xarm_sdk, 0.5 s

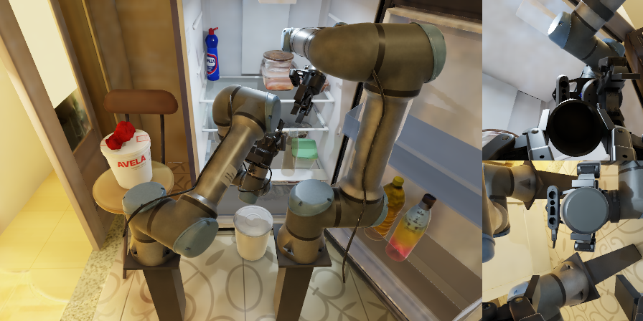R 337 -242 388, -59 45 -67, 52 -42 -74, 70. L 360 -176 357, 45 -34 83, -63 -78 2, 46. Camera -567 -10 878, 80 -3 -60, -3 -100 2
right.set_servo_cartesian([337.3, -241.8, 388.2, -132.1, 0.6, 52.0])
right.set_gripper_position(681)
left.set_servo_cartesian([360.2, -175.6, 357.2, 1.6, -34.3, 140.2])
left.set_gripper_position(450)

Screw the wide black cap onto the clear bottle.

right.set_servo_cartesian([340.3, -239.4, 387.5, -131.1, 0.1, 51.0])
right.set_gripper_position(675)
left.set_servo_cartesian([353.5, -175.4, 354.9, 1.0, -32.4, 140.3])
left.set_gripper_position(61)
